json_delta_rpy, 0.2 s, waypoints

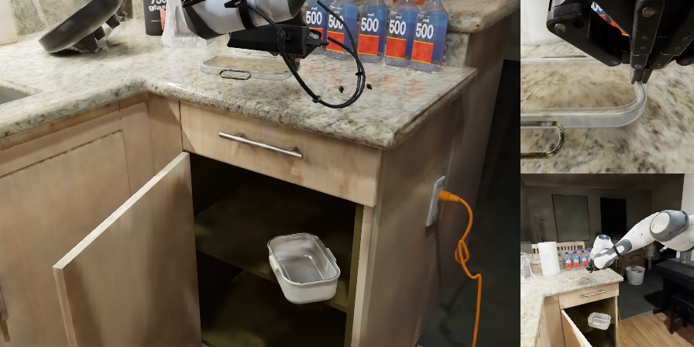R 892 126 63, 60 9 -79, 15 -99 -1, 3. Camera -39 -345 328, 78 46 -43, 51 -86 0

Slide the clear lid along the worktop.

{"arm": {"position": {"x": 1.2, "y": 2.4, "z": 0.2}, "rotation": {"roll": -0.1, "pitch": -0.4, "yaw": 0.3}, "grip": 0.00}}
